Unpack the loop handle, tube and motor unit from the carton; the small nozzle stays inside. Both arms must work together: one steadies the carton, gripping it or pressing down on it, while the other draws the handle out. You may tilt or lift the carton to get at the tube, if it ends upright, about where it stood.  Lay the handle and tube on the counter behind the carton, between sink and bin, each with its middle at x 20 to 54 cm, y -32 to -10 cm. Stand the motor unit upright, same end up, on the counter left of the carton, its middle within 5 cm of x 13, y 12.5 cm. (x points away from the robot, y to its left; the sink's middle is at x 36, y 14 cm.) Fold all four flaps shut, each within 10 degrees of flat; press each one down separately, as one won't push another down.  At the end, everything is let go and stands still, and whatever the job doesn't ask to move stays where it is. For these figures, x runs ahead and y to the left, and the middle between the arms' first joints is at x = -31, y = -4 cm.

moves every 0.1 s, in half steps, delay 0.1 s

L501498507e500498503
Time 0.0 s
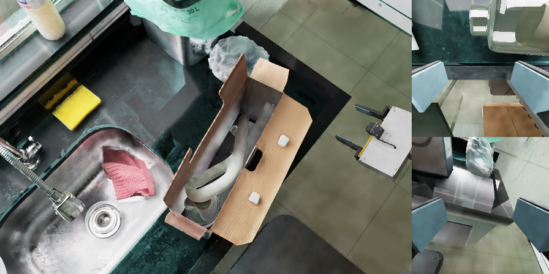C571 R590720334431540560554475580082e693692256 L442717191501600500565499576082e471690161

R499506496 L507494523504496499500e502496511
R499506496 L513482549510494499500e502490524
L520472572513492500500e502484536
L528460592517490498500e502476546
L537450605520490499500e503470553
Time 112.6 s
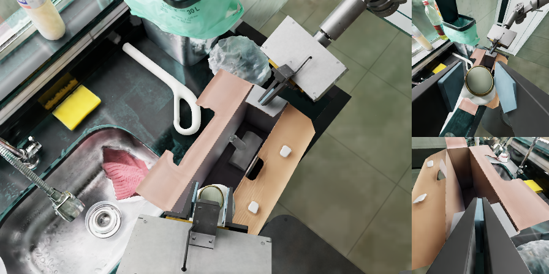C571 R531679329438557447434499575000e633610356 L504624271515559580598500482038e466635194

hold
hold
L496500498501500502490e499502498
L485498495504502505490e489506491
L468496490505506509490e480508480
L452494484506510513490e472512471
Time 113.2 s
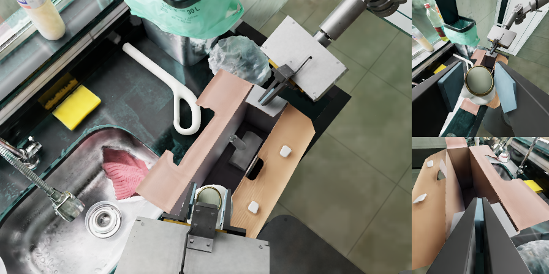C571 R531679329438557447434499575000e633610356 L502623270515558580598503480038e464635192

L441494477510512518490e466516461
L433492474513512521490e461518452
L426490469512512524490e460518447
L423488463514512525490e462516443
L425486459515512527490e463516442
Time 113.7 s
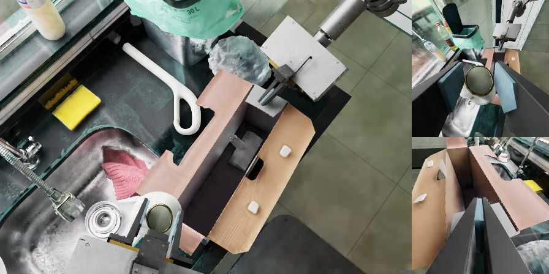C571 R531679329438557447434499575000e633610356 L484621262514551585591526469038e455639180

L429486458513510528490e468514441
L435486458513508528490e472512445
L443486462512508526490e477512449
L456488467508506522490e482508457
L467492473507504518490e488506468
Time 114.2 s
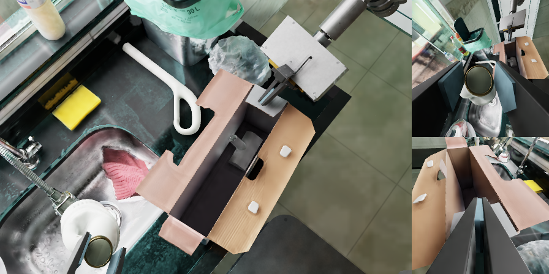C571 R531679329438557447434499575000e633610356 L469617253511545589581548466038e448642168

L480494486505502512490e493504480
L492498494e496500493
hold
hold
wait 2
L497516503497502497490e503512503
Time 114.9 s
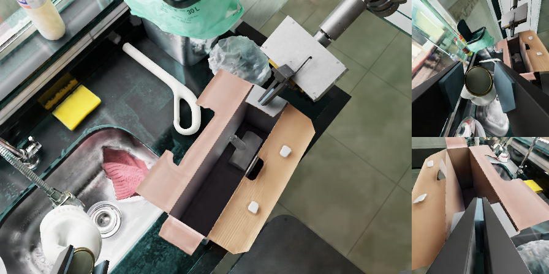C571 R531679329438557447434499575000e633610356 L466616250509543590577554466037e447646164

L487564506488502489490e511544506
L480626507478504477490e523580509
L487676503470508468490e538610507
L501704492466510461490e552622503
L520708480466512458490e563620496
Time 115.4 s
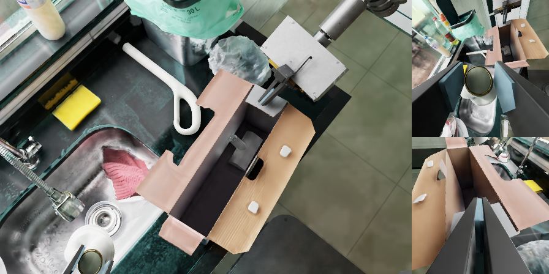C571 R531679329438557447434499575000e633610356 L462645251521555580583533455037e452660165

L536688472469512461490e563606491
L542648469477510467490e556582489
L530590477487506479490e538552492
L513534491495502491490e516520497
L504504499
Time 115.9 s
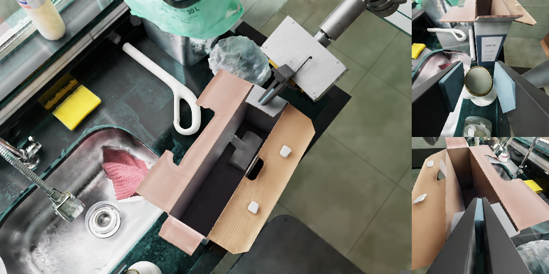C571 R531679329438557447434499575000e633610356 L469683245543562565583501444037e465682163

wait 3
L500504500
L500506500
L500506500
L500506500
L500506500
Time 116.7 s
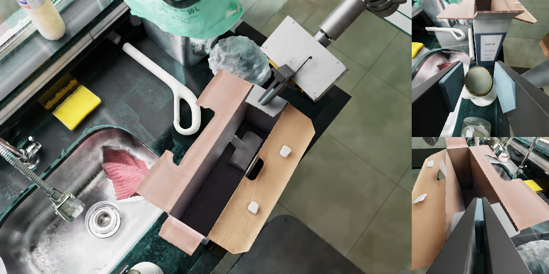C571 R531679329438557447434499575000e633610356 L469684245544562565583500444037e466683163

L500506500
L500504500
L500504500
L500506500
L500506500
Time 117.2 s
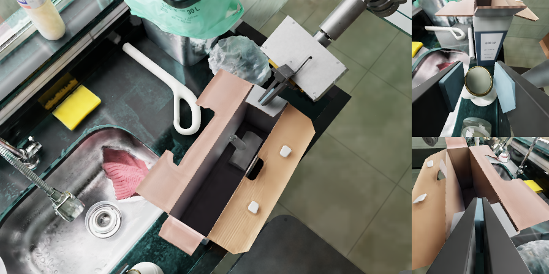C571 R531679329438557447434499575000e633610356 L469685245544562565583500444037e466684162

L500504500
L500504500
L502506499
L502506499
L500506500
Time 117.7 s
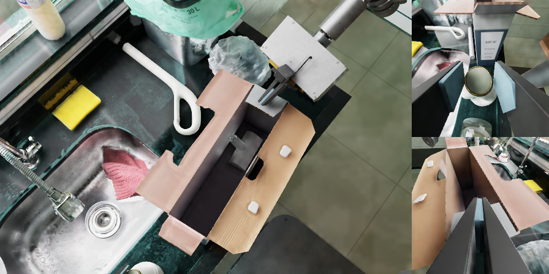C571 R531679329438557447434499575000e633610356 L469686245543562566583501444037e466684162

hold
hold
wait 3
L500500500500500500522
L501500502500500500522
L500500500500500500518
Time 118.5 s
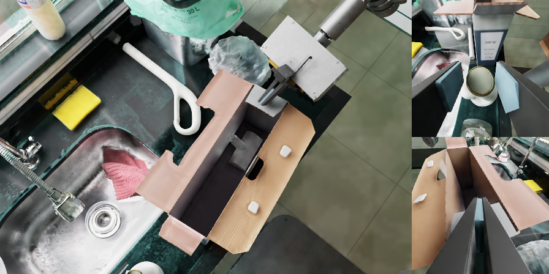C571 R531679329438557447434499575000e633610356 L469686245544561566583501444057e467685162

hold
hold
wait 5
R498496507
R495492515
R494490521 L500490500
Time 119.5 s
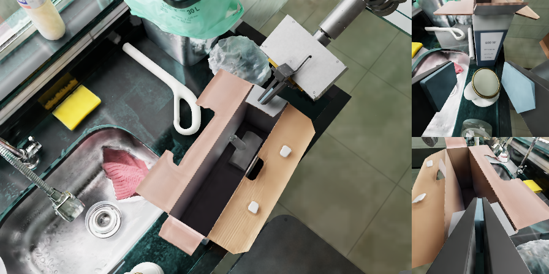C571 R530679331438557447434499575000e632610356 L469686245544561566583501444058e466684162

R493490522 L501482502
R491490523 L501476502
R491492523 L500474500
R491494523499502498500 L507476505500498500494
R490494525 L512480508502498499494
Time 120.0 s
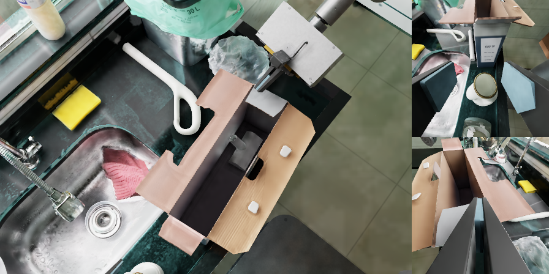C571 R529676336438557447434499576000e630610356 L470681245544561566583501444057e465682163

R488498523500504500500 L518490511502496499488
R487502522 L522500513502496499490
R487504522500506500500 L525506513502496499487
R484506521500506500500 L523508515502496499490
R484506521500506500500 L523506515502496499487
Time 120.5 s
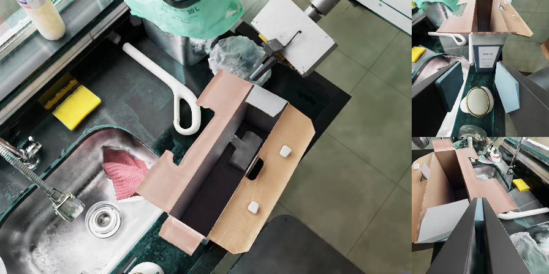C571 R525676343435557450438499578000e626612355 L475680248542560568585501447038e469685166

R483506520500506500500 L523506515502496499490
R486506520500506500500 L523506515502496499486
R486508520500506500500 L525508513502496499489
R486508520499506498500 L525508513502496499487
R484508519499506498500 L522506513502496499490
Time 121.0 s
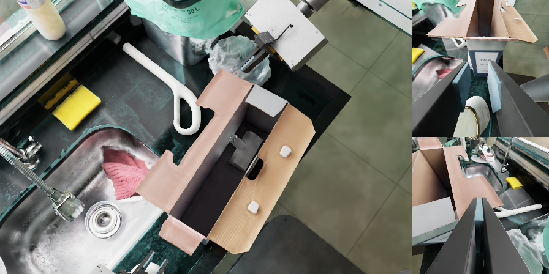C571 R521678349433557453442499582000e623614355 L481682252539558571587501451016e474688168

R484508519500506500500 L523506515502496499490
R486508520500506500500 L523506515502496499493
R486510520500506500500 L521506516502498499492
R484510519500506500500 L518506518502498499495
R486514515 L517504520
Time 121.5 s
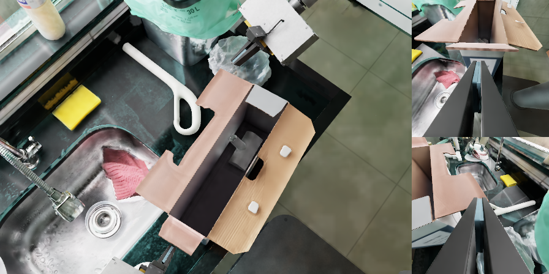C571 R517680354430557457447499585000e619617354 L486683256538557573588501453000e478691170

R488518513500504500500 L515504521e497498503
R489522509 L510490515e484490500
R491524508 L505480506
R494526505 L505476509
R496528501 L506476510
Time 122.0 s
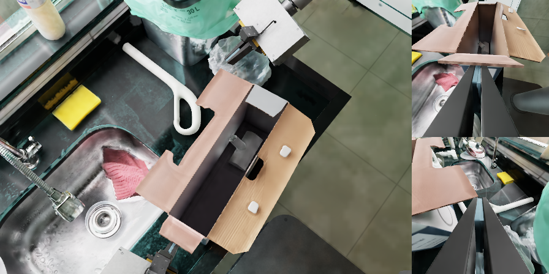C571 R514685357429557459449499586000e616622354 L488681260537557573589501454000e478689172

R496528498 L509478513
R496526498 L510482518e482482507
R495526497 L513486521e481482506
R493526495 L511490519
R491518487 L513492521
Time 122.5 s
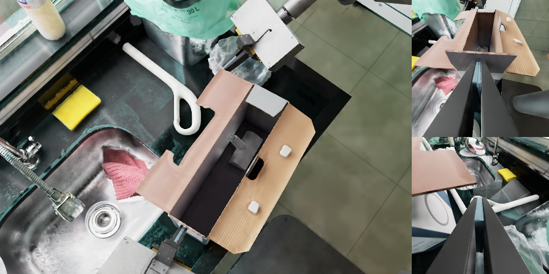C571 R513692356430557458449500586000e613626353 L492676264538557573589500454000e475685175

R489510481 L514492522
R488504476 L514496522e490486506
R486502478 L517498523e486486502
R486500478 L513504521
R486498478 L513506521
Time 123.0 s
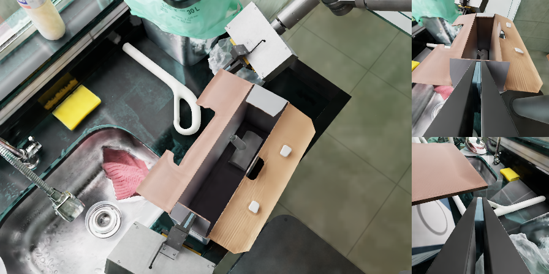C571 R510694351429557458449499586000e612627353 L496675270538557573589500454000e475683177

R490488485e493480495 L514510520
R491478492e496476495 L514512520e494496500
R494474500 L512514516e488494495
R496474501 L506518510
R498474501 L506506500
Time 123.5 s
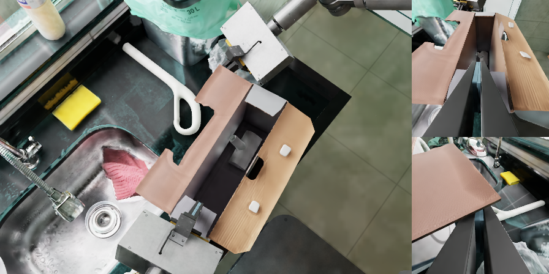C571 R507690349429557458449499586000e611623352 L498678275538557573589501454000e475682178

R500474500 L503494492
R500482500 L502494493e482492492
R502484499 L503492492e481490490
R503478497 L501488486
R506474498 L503484485
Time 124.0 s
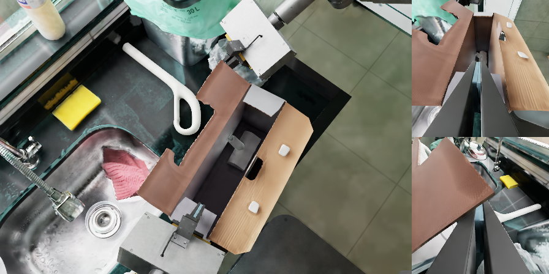C571 R507683348429557458449499586000e612619352 L499677273537557573589501454000e472682177

R509474495 L504486483
R510476494 L505486485
R510476494 L505486485
R510478494 L504486486e486490493
R510480494 L502488487e484490493
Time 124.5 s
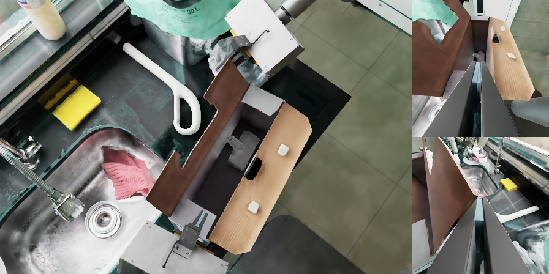C571 R510677346429557458448500586000e615614352 L501673269537557573589500454000e471681176

R506490498 L501494492
hold
hold
hold
R506498492 L506502495500502500500
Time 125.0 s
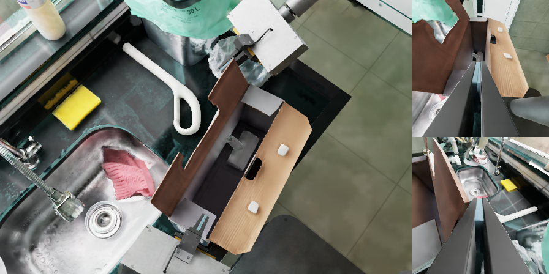C571 R511676346429557458448499586000e617612352 L501672268537557573589501454000e469680175

R511496485 L515504490500506500500
R514492483 L520506486500508500500
R517492483 L521506485500508500500
R517486486 L521506485500510500500
R516482488 L521506485500510500500
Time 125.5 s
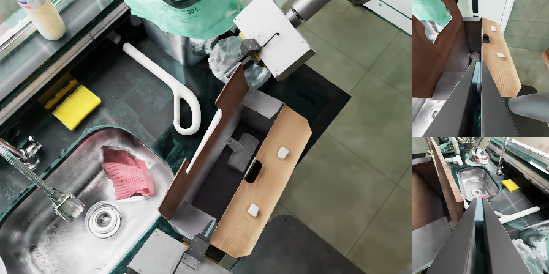C571 R514674342429557458449500586000e621610353 L505673265542557571586500449000e470681174

R516482491 L521506485500508500500
R516482491 L523508483500508500500
R516482491 L523508483500510500500
R518482490 L521506485500510500500
R519488489 L521506485500508500500
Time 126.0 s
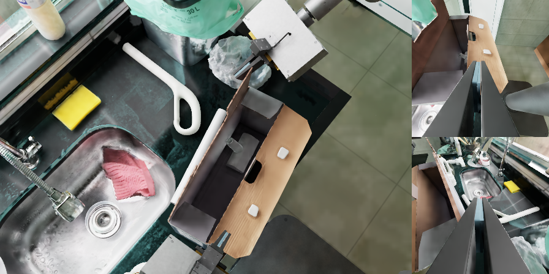C571 R518670339429557458448500586000e627606353 L511675261548557567581500442000e470683172

R521494487 L521506485500508500500
R522502489 L521506485500508500500
R522506489 L521506485501508502500
R521508487 L523508483501510502500e492498491
R521508487 L523508483500510500500e489498491
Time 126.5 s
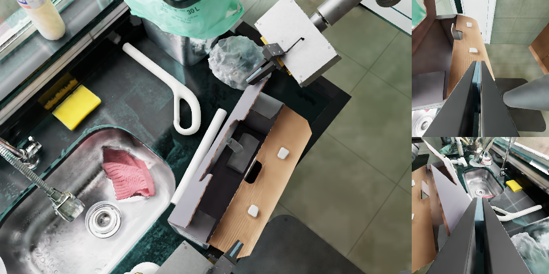C571 R524670336429557458449500586000e633604354 L517677256553557563576501435000e470684171

R521510487 L520508483498508501500
R521512490 L521506485498508501500
R518516490 L521506485500510500500
R516520491 L521508485500510500500
R515522493 L520514486500508500500
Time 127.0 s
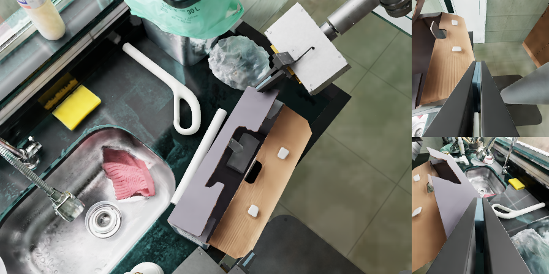C571 R529673333429557458449500586000e638605355 L523678252558557558570501429000e468684169

R512522492 L518516487500506500500
R510520494 L515520490e471488472
R510520494 L509526492500504500500
R510504502 L505530493e515522490
R508488509 L505526496e529532497
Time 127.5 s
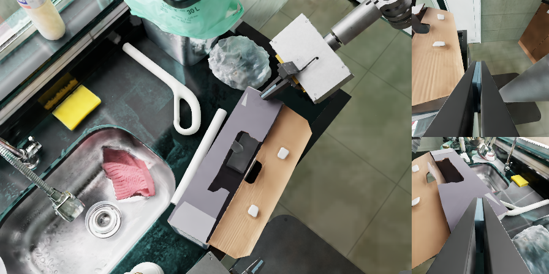C571 R532678332430557458449500586000e640607356 L527684249561557555567500425000e465683164

R505480515 L507524499
R506478516 L503528500
R507478518 L503528500
R507478518 L504528499
R506478516 L501526502e523522496
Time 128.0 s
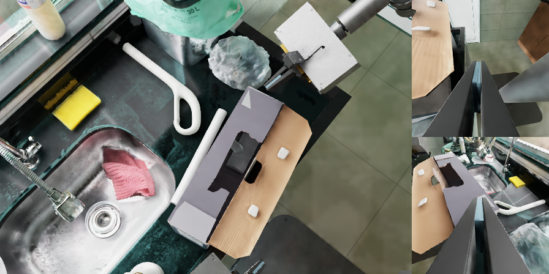C571 R534673335429557458449499586000e642605355 L527690249561557555567500425000e470689162

R506478516 L498526504e524522498
R507478515 L494518511
R507478515 L486514515
R506478516 L483506517
R505480515 L482500518
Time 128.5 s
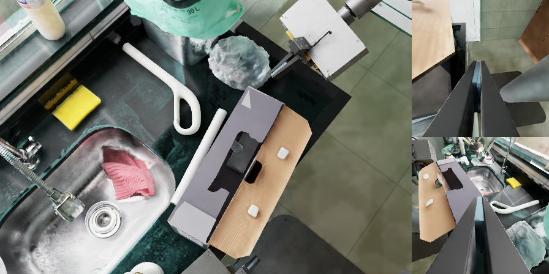C571 R536667339429557458448499586000e644602354 L525696251561557555567500426000e472692161

R502490509 L480498520
L480500520
L483496517
L486490515
L498482507
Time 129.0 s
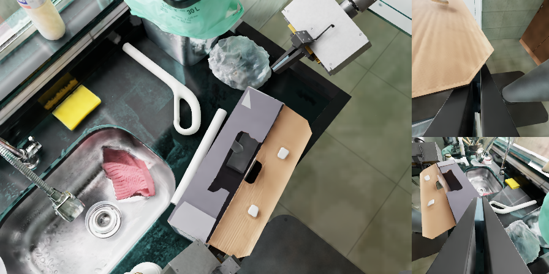C571 R536665341429557458449499586000e644601354 L520695256561557555567500426000e470689164

L506476500
L509472498
L507474496
L506474498
L503474500
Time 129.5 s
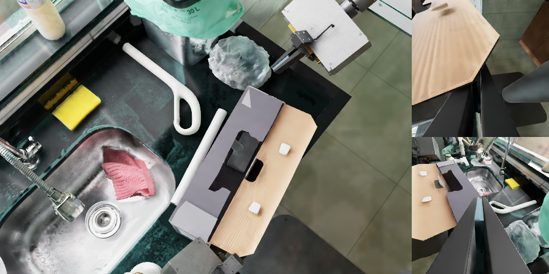C571 R536665341429557458449499586000e644601354 L521689256561557555567500426000e469686167

L501482502
L500484500
L500482500
L498482501
L498484501
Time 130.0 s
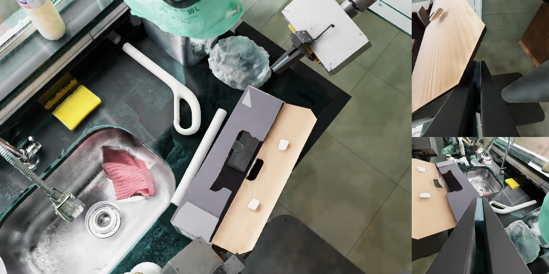C571 R536665341429557458449499586000e644601354 L521684256561557555567500426000e468683169

L497486503
L497486503
L497488503
L498492501
L498492501e489488499
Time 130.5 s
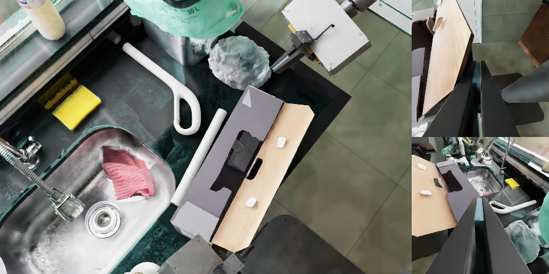C571 R536665341429557458449499586000e644601354 L521681257561557555567501426000e467681170

L497492503e486486499
L494494502
L496494501
L496494501
L497494503
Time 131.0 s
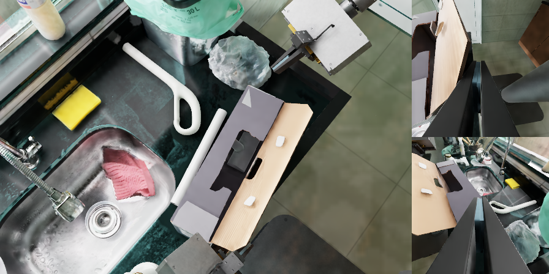C571 R536665341429557458449499586000e644601354 L520679257561557555567501425000e465679170

L498494501
L498496501
L498496501
L498496501
L498494501
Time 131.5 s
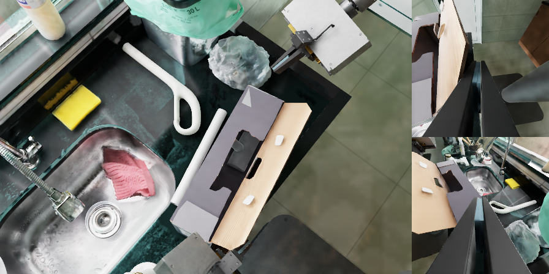C571 R536665341429557458449499586000e644601354 L520678257561557555567501426000e464678171

L498494501
L498496501e490488498
L498496501e489488496
L496496501
L497496500
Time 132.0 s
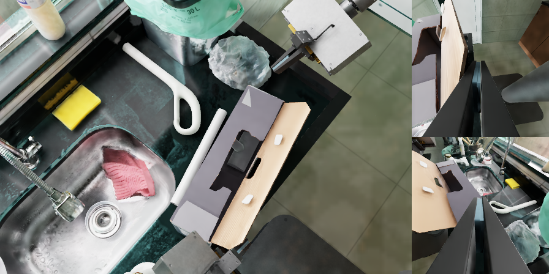C571 R536665341429557458449499586000e644601354 L519677258561557555567501425000e463676171

L497496500
hold
hold
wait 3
L493498504
L485496507
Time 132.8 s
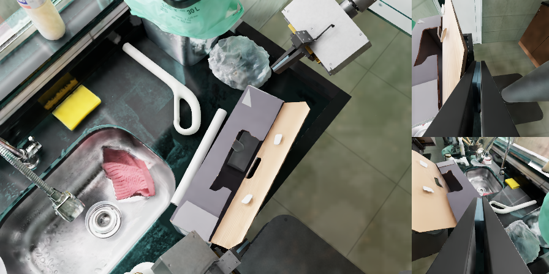C571 R536665341429557458449499586000e644601354 L519676258561557555567500426000e462675171

L479494510
L478494511
L479490510
L482484510
L482482510
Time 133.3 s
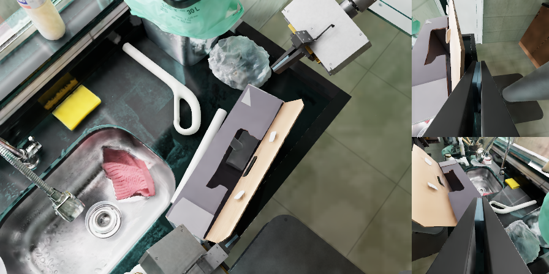C571 R536665341429557458449499586000e644601354 L513674260561557555567500426000e461672172

L482482510
L484482509
L484482509
L482486510
L479490513
